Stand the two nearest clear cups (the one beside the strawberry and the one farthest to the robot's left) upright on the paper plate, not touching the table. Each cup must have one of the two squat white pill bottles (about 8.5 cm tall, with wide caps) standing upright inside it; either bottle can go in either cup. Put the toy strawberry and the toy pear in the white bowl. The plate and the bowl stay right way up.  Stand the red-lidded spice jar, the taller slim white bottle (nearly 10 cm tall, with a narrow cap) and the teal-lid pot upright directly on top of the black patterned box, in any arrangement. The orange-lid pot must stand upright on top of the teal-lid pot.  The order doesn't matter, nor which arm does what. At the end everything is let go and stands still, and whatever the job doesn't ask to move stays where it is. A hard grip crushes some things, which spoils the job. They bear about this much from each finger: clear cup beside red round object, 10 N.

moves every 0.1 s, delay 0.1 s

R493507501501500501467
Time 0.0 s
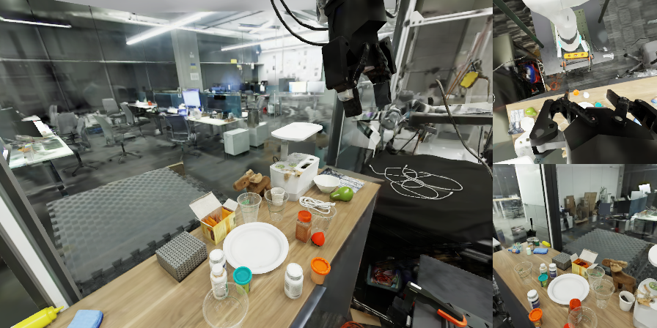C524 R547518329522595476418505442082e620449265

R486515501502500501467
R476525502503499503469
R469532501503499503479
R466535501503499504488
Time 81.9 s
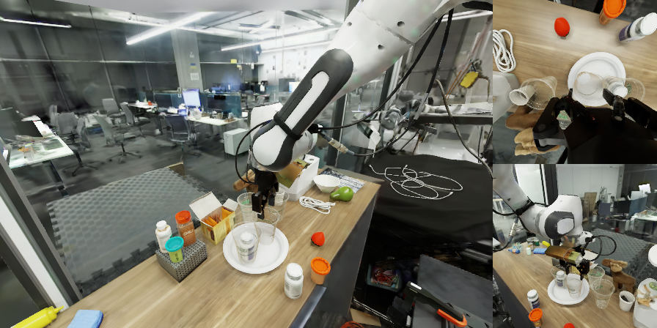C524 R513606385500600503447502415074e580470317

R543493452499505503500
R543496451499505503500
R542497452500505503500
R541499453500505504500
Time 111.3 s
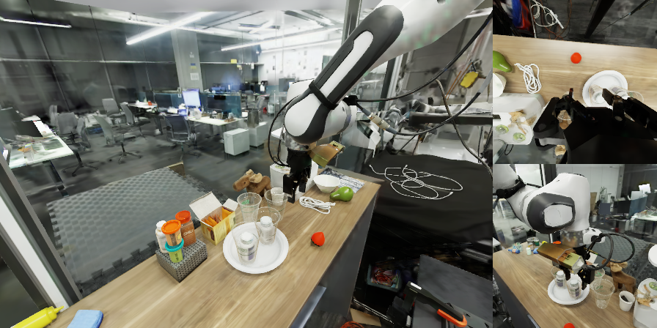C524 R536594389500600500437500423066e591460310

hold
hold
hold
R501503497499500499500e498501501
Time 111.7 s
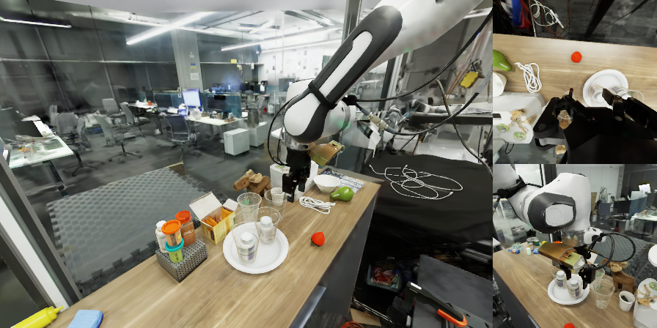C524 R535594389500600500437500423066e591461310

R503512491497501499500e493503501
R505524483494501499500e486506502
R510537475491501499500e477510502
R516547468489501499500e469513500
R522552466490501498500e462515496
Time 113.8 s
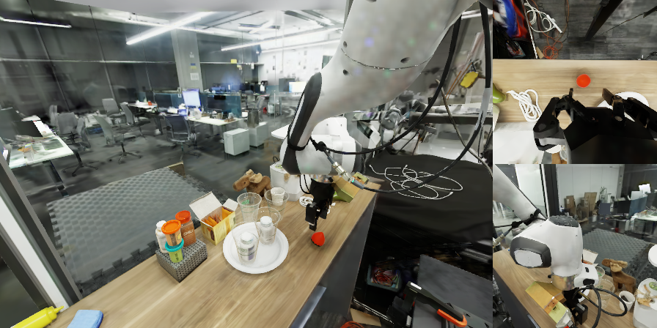C524 R554616382500600500431500427066e557474294

R503497497
R501498498
R499498498
R498498499
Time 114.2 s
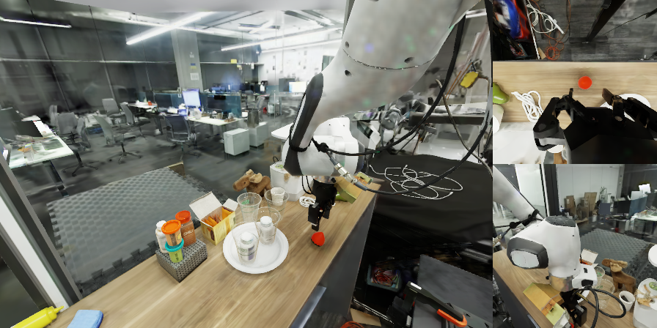C524 R555616382501600501431501427066e557474294

R498498499
R498498500
R499498500
hold
hold
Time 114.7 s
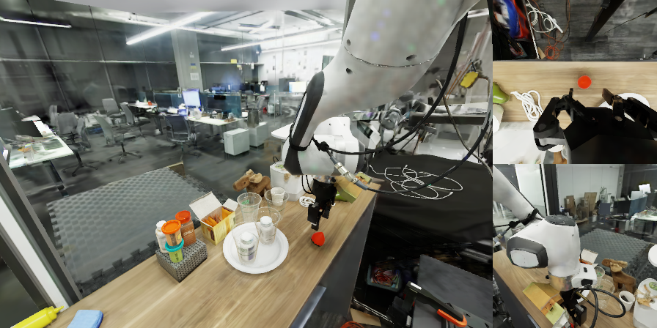C524 R554616382500600501431500428066e558474293

hold
hold
hold
R500512500
R500523499
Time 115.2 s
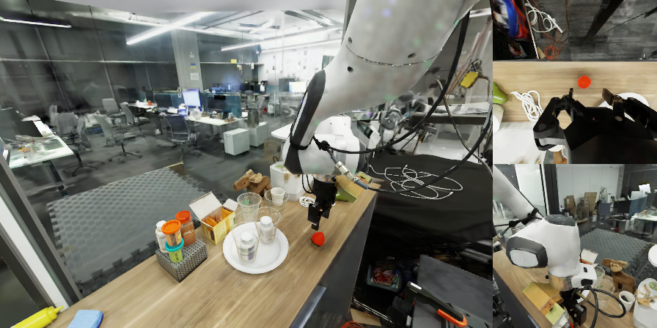C524 R554616381500600500431500427066e558474294

R500535499
R501543501
R502546503
R501546506500500497500
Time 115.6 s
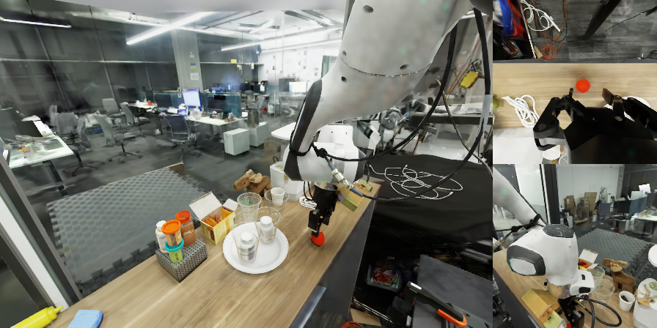C524 R554622379497600500431498428066e557476297

R499535508500500497500
R498525509
R497516509
R497511508
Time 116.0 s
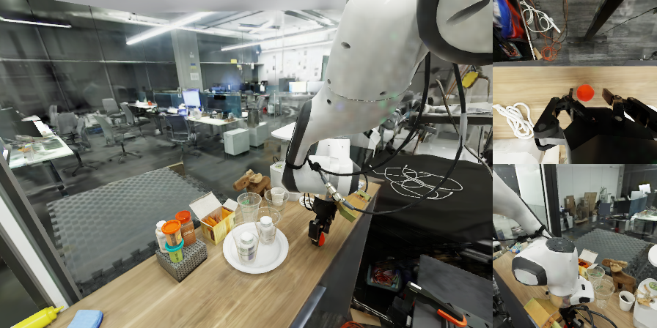C524 R555630379499600499431499428066e553481300

R497509506
R498509506
R499509505501500499460
R500508503501499499460
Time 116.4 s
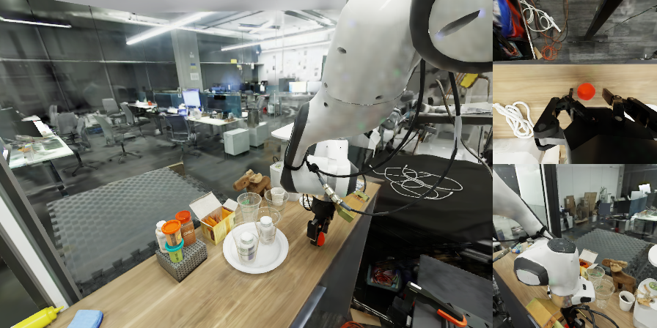C524 R554631381499600499431499428064e552483301

R500505502500499499460
R500502501500500499460
R500499501500500500460
R500498500500500500462
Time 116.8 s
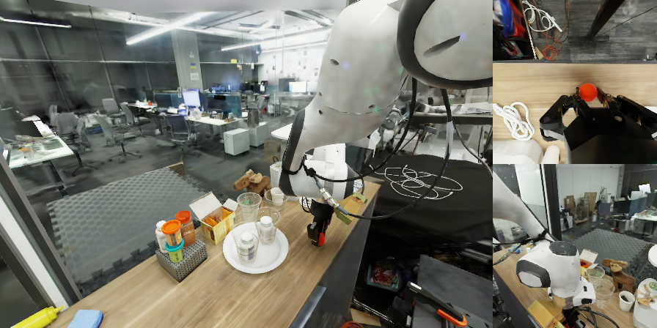C524 R554633381500600500431500427039e551485301

R501488501500500500462
R501479502500500500462
R505469511501500501490
R508462517
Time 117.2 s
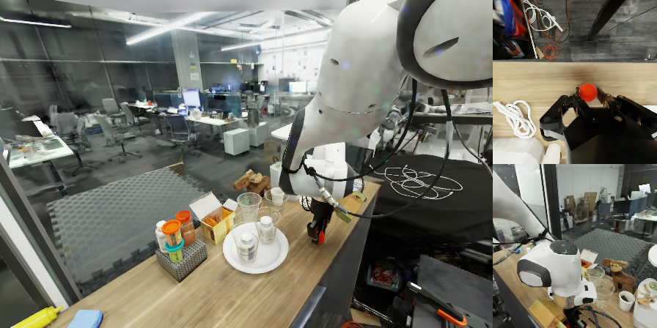C524 R555632383501600501432501427039e552484301

R511462523500501503490
R513465527500501505490
R514471530500501505490
R515476532500500506490
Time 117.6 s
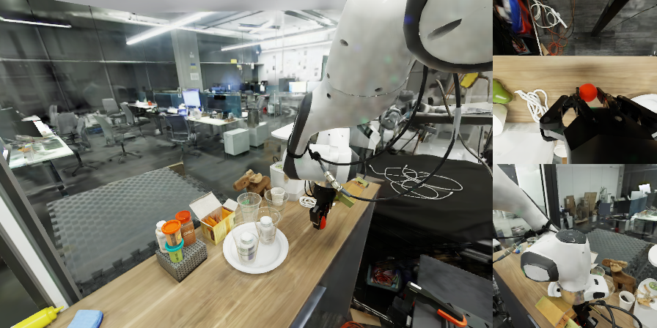C524 R559622394499600506431503428039e555481303

R516479534500499506490
R515481535500499506490
R514482536501499506490
R513483537501498507490
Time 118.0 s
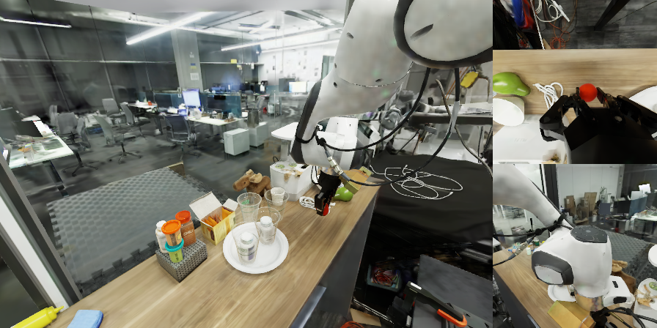C524 R565618404495600509430503428039e558481308

R512485538502498507490
R511487539502498507490
R511489540502499507490
R510492541502499507490
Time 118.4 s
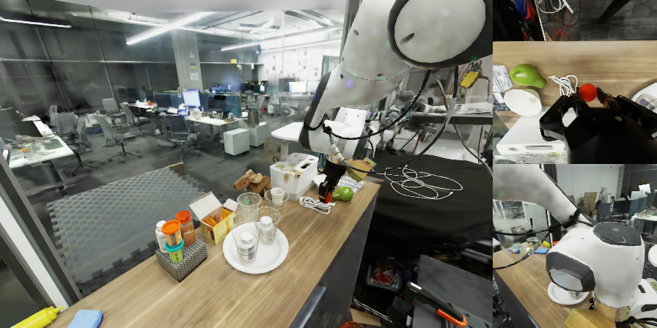C524 R572613418490599513431502428039e564481316

R510494542503499507490
R510496542503499507490
R510498543503498506490
R510499544503498506490
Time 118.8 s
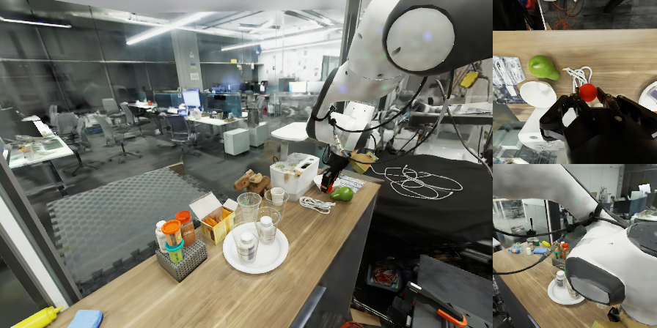C524 R577610431484597518430502429039e568484323

R510500545503498506490
R510501545503498506490
R510503546503498506490
R509505546503498506490
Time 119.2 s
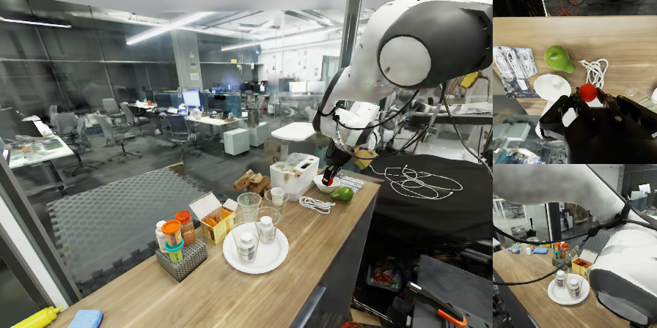C524 R582610442480595522430502428039e572488330

R509508547503498506490
R508511547503498506490
R507516546503498505490
R506520544502498505490
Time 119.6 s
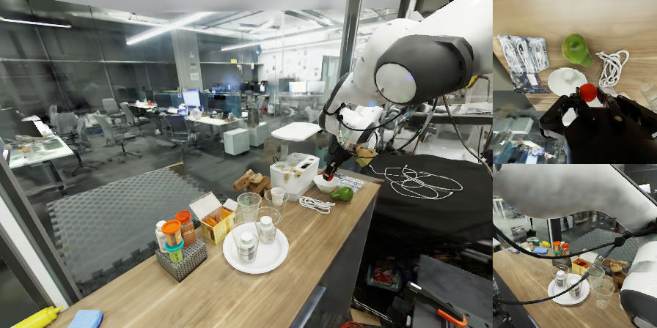C524 R587611455475593526430501429039e578495338

R501517532501498503490
R498521525501498503490
R495522520501498503490
R494522517501498503490
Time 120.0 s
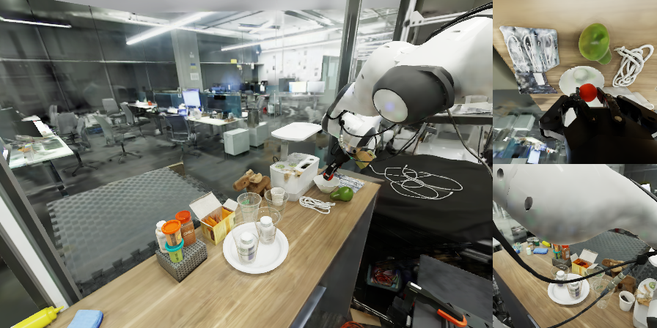C524 R591617464472592528430501429039e582503344

R495519514501498502490
R495516511
R495513508
R494511506
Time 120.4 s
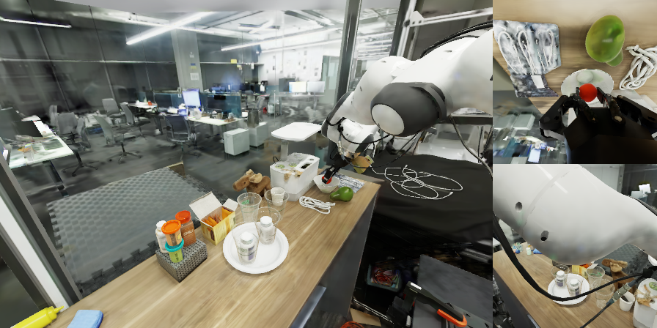C524 R591623467471591529430500429039e584510347

R494510505
R494509505
R494509505
R495508505
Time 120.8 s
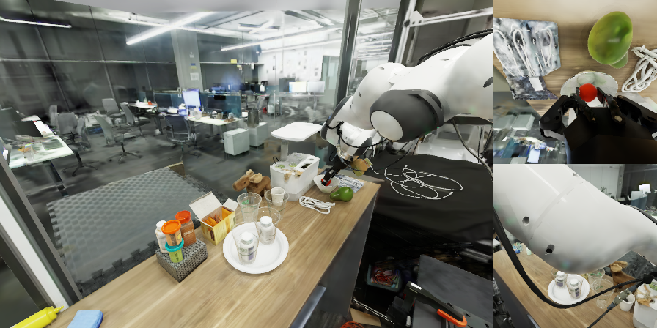C524 R591626468470591529430500428039e585513348

R495506505
R496503504
R496501504
R495499503
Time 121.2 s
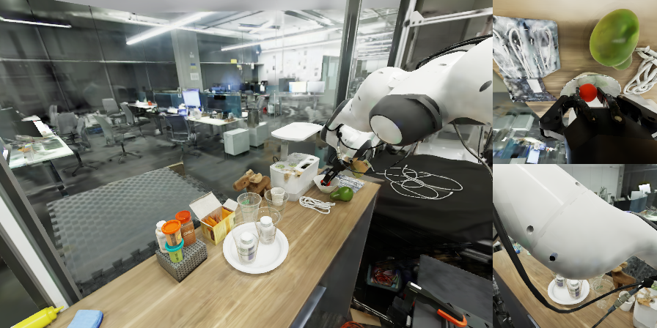C524 R591628468470591528430500428039e585514348

R495499503
R495499503
R496500502
R498500501
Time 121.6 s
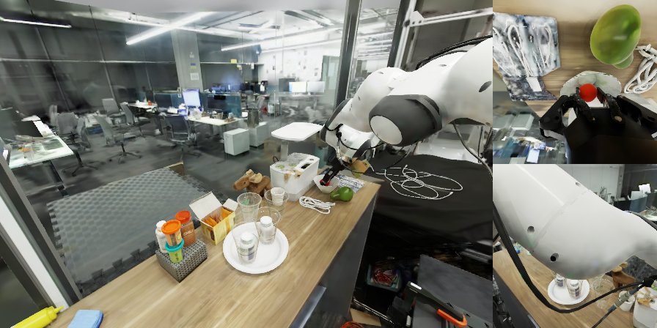C524 R590627469470591529431500428039e585514348

hold
hold
hold
hold
R500500500500500501514
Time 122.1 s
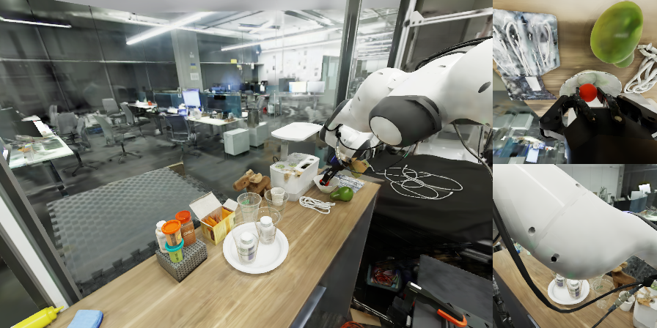C524 R590628469470591529431500428039e585515348

R500500500500500501512
R500500500500500501512
R500499500500500500506
R502491497
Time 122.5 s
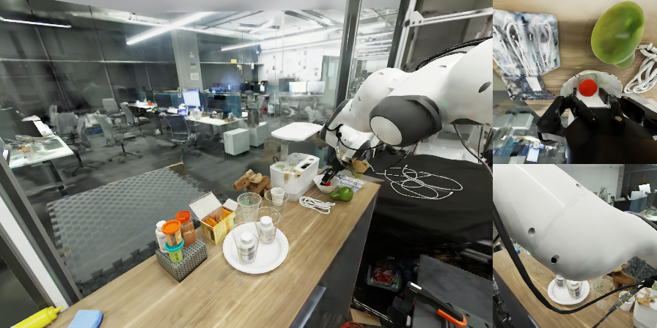C524 R590628469470591529431500428051e585515348

R505482493
R511468487500498499500
R517454479499496498500
R522452468498491495531
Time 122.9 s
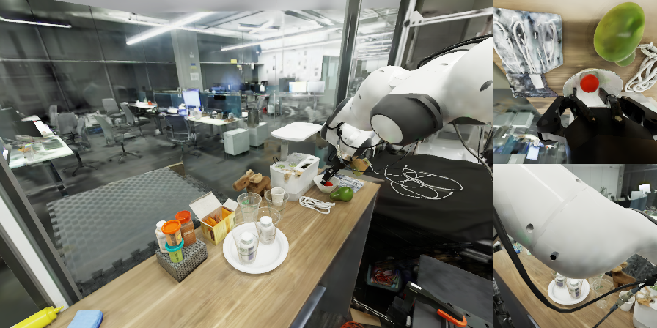C524 R591625470470590530432502427051e585513348

R523455457496486493531
R524467448495482490529
R525478442494480489520
R525490438494479488511
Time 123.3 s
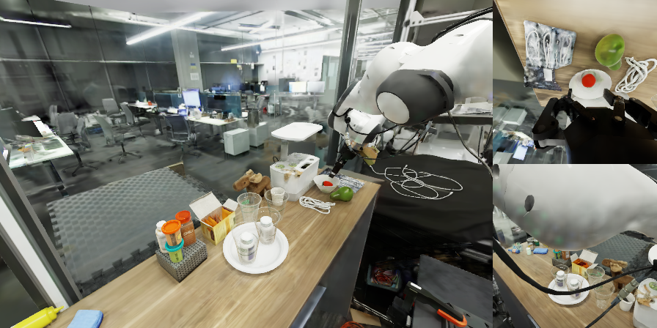C524 R598613465473592527442507419075e585503345

R524496439494480488500
R517498449495485491500
R514501455495488493500
R512502461496490494500
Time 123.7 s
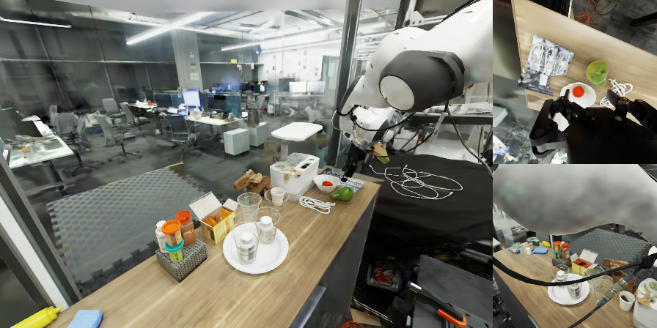C524 R605614453479596519460510409082e583497341

R512503464497490494500
R511501470497493495500
R508501476498495495500
R505501481498496496500
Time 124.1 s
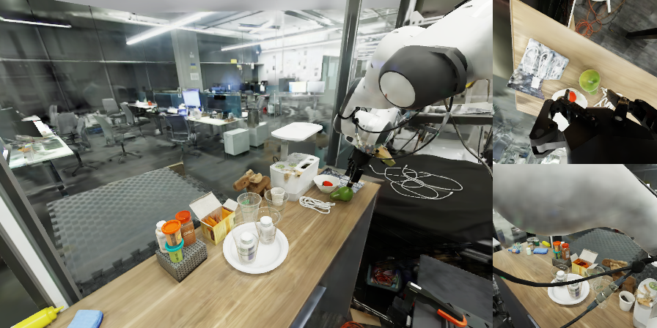C524 R607617447482597516468510406082e582496340

R503502484498496496500
R503503486498497496500
R504505487498497496500
R504508488498497496500
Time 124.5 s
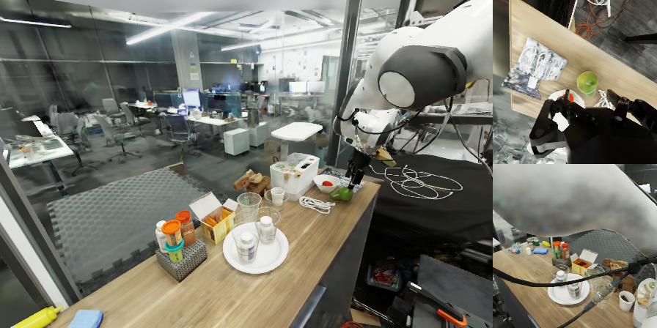C524 R607617446482597515472510405082e581496340

R504508488499497496500
R505505489499498496500
R505503490499499497500
R505500491499500497500
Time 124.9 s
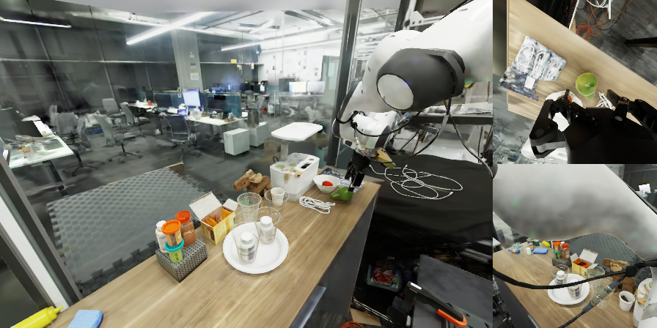C524 R607620445484598514475510404082e581497340

R504499491
R504499491
R503499491
R502498492
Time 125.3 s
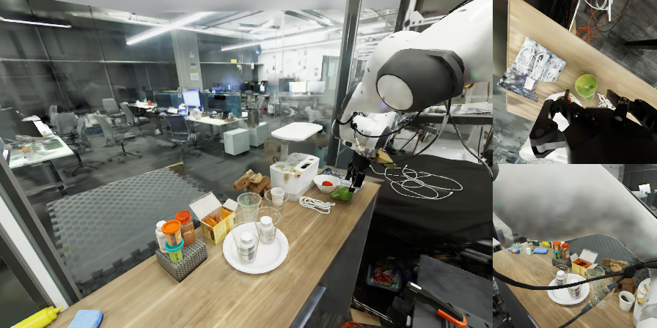C524 R607620444485598514475510404082e581497340

R501496495
R500494497
R500494499
R499496499
